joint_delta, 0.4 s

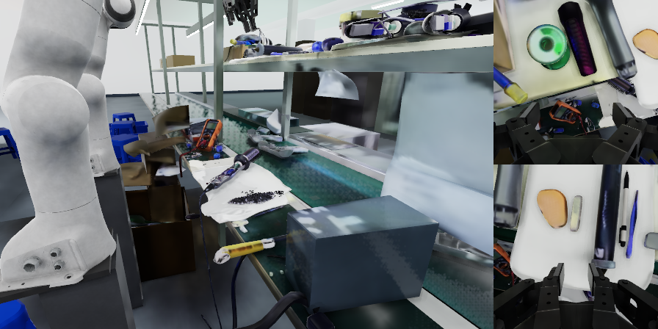R joints 22 22 21 -56 -17 94 -19, 595 77 559, 33 7 -94, 21 -98 1, 29. L joints 14 15 -11 -53 -2 81 -26, 629 350 616, 23 -6 -97, -27 -96 0, 85. Camera 147 -904 399, 38 86 -34, 91 -41 0

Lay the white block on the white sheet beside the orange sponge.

R500501501498500508501501 L500500500500500500500501
